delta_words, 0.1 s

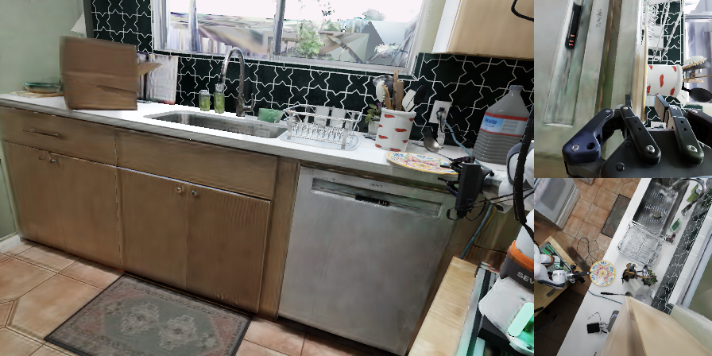R 628 268 933, -26 16 95, -4 -99 15, 40. Camera 286, 3 35 94, 100 -10 0

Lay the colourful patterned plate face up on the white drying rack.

R left 3 down 1 away 1 tipnear 1 tipleft 2 open 1
